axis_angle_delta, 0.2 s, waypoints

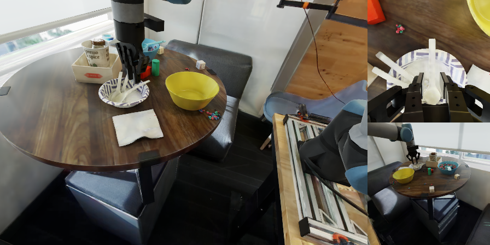R 660 74 82, 0 0 -100, -90 43 0, 24. Camera 379 510 357, 17 -73 -67, -94 -32 11

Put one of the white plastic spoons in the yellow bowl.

position: -0.1 -0.1 -2.3; rotation: 0.09 1.00 0.00 0.1
